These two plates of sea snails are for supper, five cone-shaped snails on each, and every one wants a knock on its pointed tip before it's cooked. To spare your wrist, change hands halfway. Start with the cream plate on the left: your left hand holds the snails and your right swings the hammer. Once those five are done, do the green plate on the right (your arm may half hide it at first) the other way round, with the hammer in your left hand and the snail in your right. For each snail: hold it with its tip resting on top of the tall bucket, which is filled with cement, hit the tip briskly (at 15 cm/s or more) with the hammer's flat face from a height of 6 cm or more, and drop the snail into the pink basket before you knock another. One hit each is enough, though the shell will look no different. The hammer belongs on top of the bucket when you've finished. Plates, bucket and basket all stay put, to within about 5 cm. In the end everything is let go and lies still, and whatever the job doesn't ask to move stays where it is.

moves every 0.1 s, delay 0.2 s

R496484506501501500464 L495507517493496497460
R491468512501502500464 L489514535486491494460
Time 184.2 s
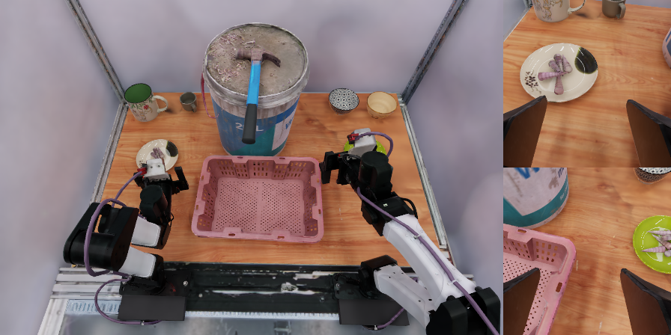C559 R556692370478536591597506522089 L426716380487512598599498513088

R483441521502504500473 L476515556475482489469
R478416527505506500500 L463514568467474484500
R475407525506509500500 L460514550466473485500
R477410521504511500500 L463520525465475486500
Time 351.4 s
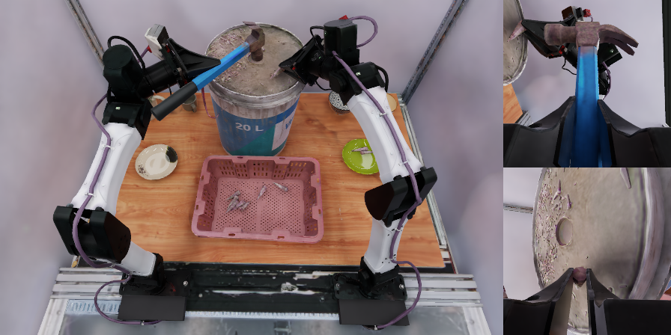C559 R517643415455540580560580495014 L481619388587489548500402479025

R498487501508500502490
R499492497505500500490 L505499502500502500490
R500497496503500499490 L510499503501503500490
R500497495 L514498505501504500490
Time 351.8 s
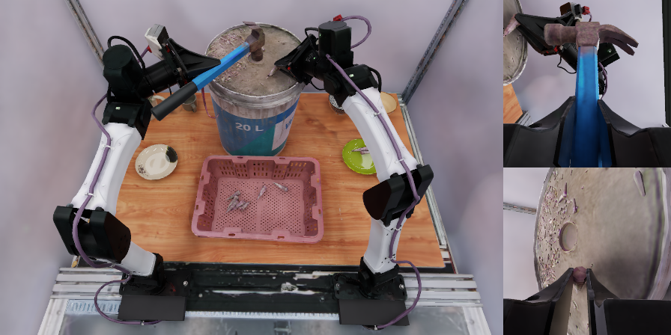C559 R516643416454536581560580498014 L481619388587489548500402479025

R500497495 L516498506501505500490
R501496494 L511500507500503500490
R501496494 L505501506
R501496494 L502501504
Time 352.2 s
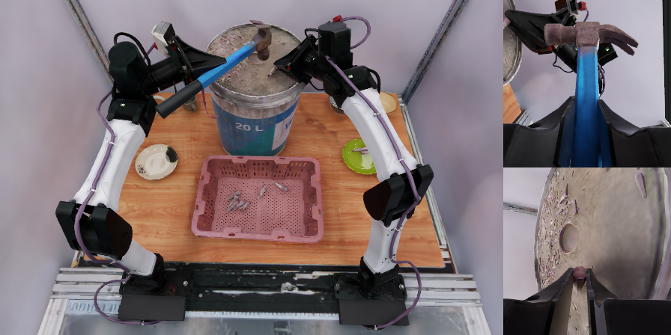C559 R516644417454535581560580499014 L485618389589489544499402478025

R501496494 L501500503
R501496494 L501500503
R501496494 L501500503
R501497495 L501500502
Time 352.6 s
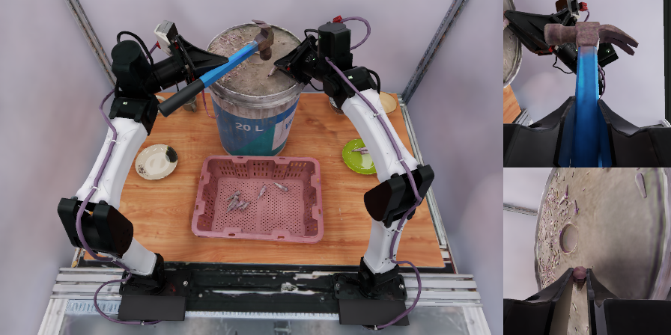C559 R516643417455535582560580499014 L485618389589489544499402478025

R501497495
R500497496
R500498497
R499498498
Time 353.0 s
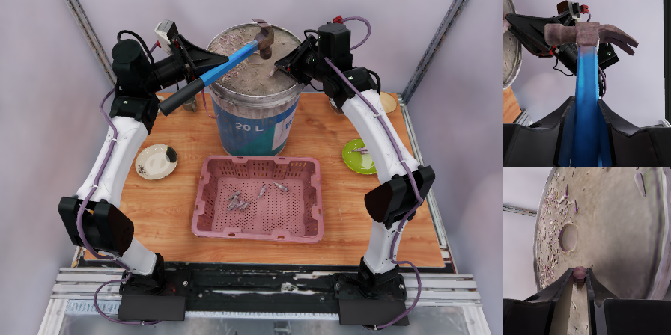C559 R516643416455535582561579499014 L485618390589489544499402478025

R499498499
R499498499
R499498499
R499498499
R499498499
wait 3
R499498500
R499498500
L498497498
L497495496502500500490
L497495497
L497497497
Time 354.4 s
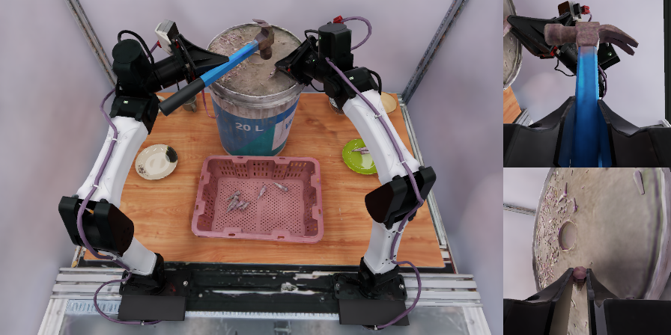C559 R517643415455536582561579499014 L486618390589489544499402478025

L498521502494499501490
L499545507487499502490
L501578513478499504490
L502607519469500505490
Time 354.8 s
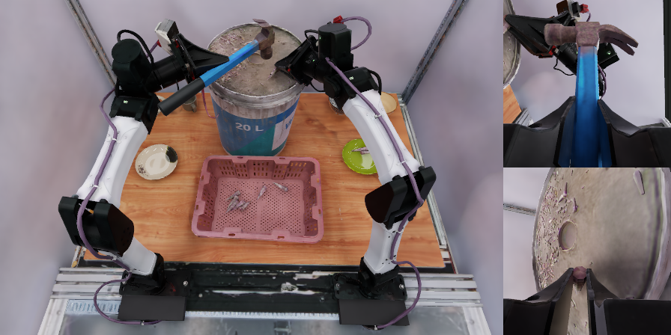C559 R517643415455536582561579499014 L486619390589489543499402478025

L501586514474500504490
L500556509483500503490
L499506500496499501490
L497470493505498499490
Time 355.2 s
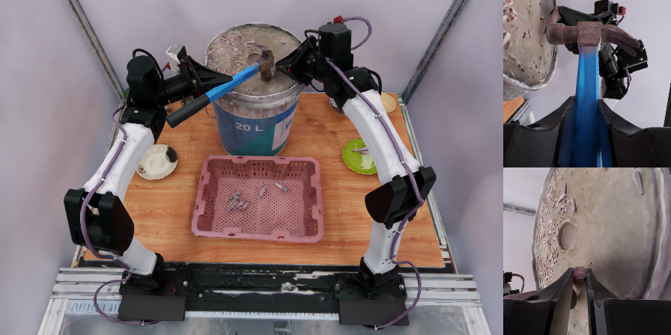C559 R517643415456536582561579499014 L486635392590497544501400492025

R499482501504500503490 L488452487511496499490
R499466501508500504490 L479438482515494498490
R506445490513499503490 L480452483512494499490
R513424483520499502490 L483471486507495499490
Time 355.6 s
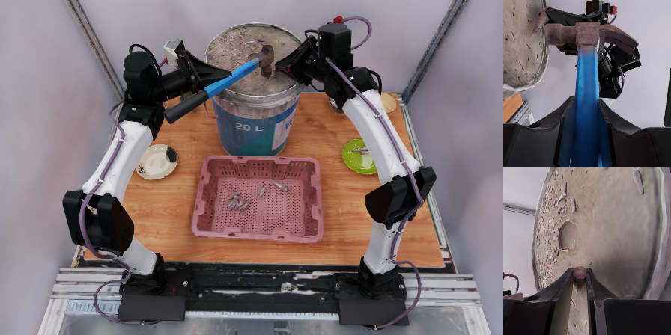C559 R516643414455537581561579499014 L486626391590493544499401485025

R525426465521497496490 L489488492502496500490
R536429446521495490490 L493499498499497500490
R542439429520493483490 L494502500498498501490
R543452422520492478490 L494503501498497501490
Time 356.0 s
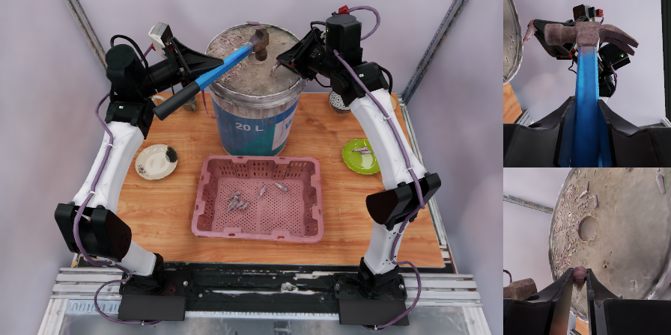C559 R518631406451531581563577508014 L483618388589488545498403477025

R527497437514490471490 L495503500498498501490
R509541456506489466490 L496501499
R489574481500489465490 L498500498
R477588497498489466490 L499499498
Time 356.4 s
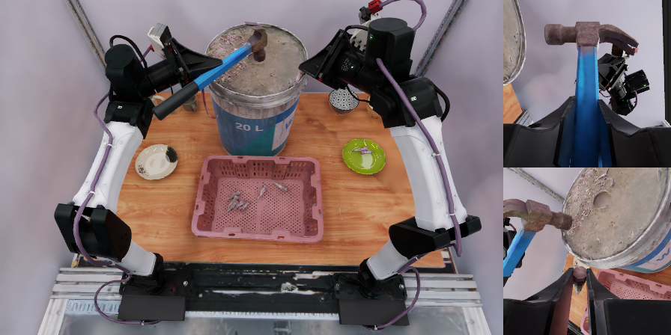C559 R528621380448530580576560527014 L482619388588489546499402479025

R478586504500491469490 L499498498
R482575503504492472490
R485564500508491475490
R486558498511491477490 L500502502
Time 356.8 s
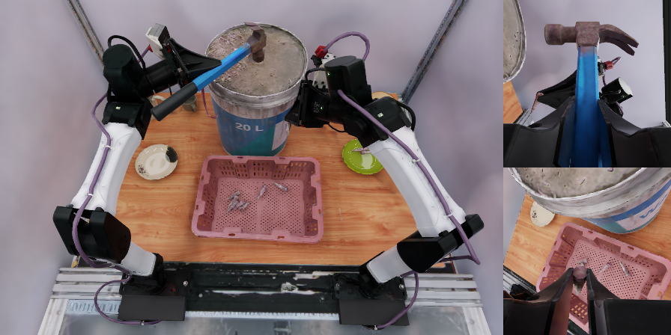C559 R518655373450560563587536535014 L481618387588489546500402478025

R490556497512490479490 L500502502
R492556497513491481490 L500502502
R494554505514494487490 L500502502
R495553512514497492490 L500502502
